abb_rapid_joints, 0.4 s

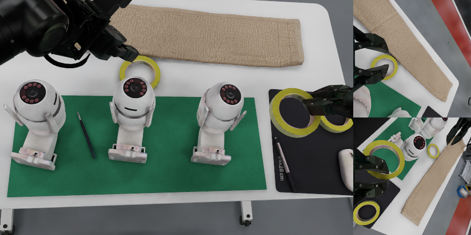R joints -71 -90 72 -111 -66 51 27, 437 -401 197, 38 31 -87, 61 -79 -2, 16. L joints -77 21 -81 -71 72 52 -1, 604 -15 120, 37 -43 -82, -76 -65 -1, 33. Camera 152 -3 851, 35 -15 -93, -5 -99 14
T_ROB_R: MoveAbsJ [-71.3,-89.8,72.4,-111.4,-65.7,51.5,26.7], vmax, fine, tool0;
T_ROB_R: g_MoveTo 16.4;
T_ROB_L: MoveAbsJ [-77.1,20.6,-80.5,-70.6,71.5,52.3,-1.0], vmax, fine, tool0;
T_ROB_L: g_MoveTo 32.8;

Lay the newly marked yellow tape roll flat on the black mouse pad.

T_ROB_R: MoveAbsJ [-67.7,-86.7,76.0,-102.8,-60.9,43.3,28.6], vmax, fine, tool0;
T_ROB_R: g_MoveTo 0.0;
T_ROB_L: MoveAbsJ [-73.9,20.4,-80.0,-69.4,71.3,49.1,1.7], vmax, fine, tool0;
T_ROB_L: g_MoveTo 33.6;
